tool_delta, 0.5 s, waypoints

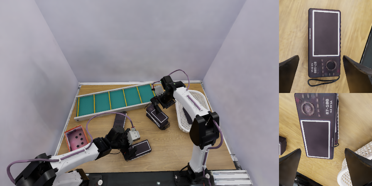R 142 745 450, -31 94 16, 77 15 62, 86. L -45 816 231, 74 65 18, 35 -14 -93, 86. Camera 887, 0 78 62, 100 1 0

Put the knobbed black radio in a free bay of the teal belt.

R500500500500500500501 L472508523502499503500
